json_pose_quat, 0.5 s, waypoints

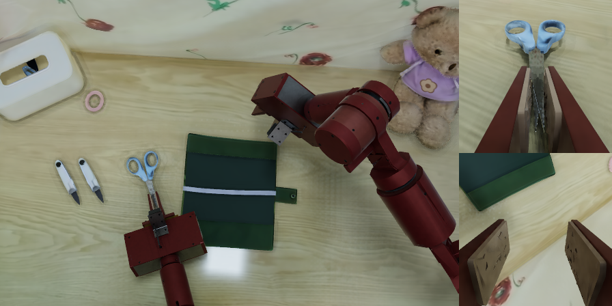R 532 -3 192, 12 45 -89, 35 81 46, 37. L 376 200 24, 80 37 -47, 42 -91 0, 7. Camera 281 37 1106, 19 2 -98, 11 -99 0
{"right": {"position": [0.532, -0.003, 0.192], "rotation": [0.017, 0.189, 0.952, 0.238], "gripper": 0.037}, "left": {"position": [0.376, 0.200, 0.024], "rotation": [0.112, -0.838, -0.185, -0.501], "gripper": 0.007}}

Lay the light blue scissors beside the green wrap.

{"right": {"gripper": 0.036}, "left": {"position": [0.374, 0.199, 0.027], "rotation": [0.108, -0.838, -0.188, -0.501], "gripper": 0.017}}
